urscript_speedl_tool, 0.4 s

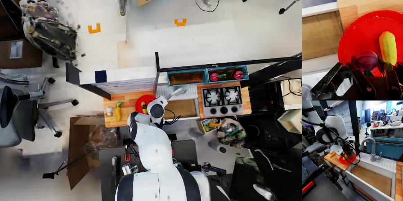R 9 1003 51, -7 99 13, -99 -8 8, 51. Camera 1143, 0 100 9, 100 0 0

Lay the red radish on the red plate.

speedl(in_tool([-0.004, 0.000, 0.003, 0.00, -0.01, 0.00]), a=5)
rq_move(225)
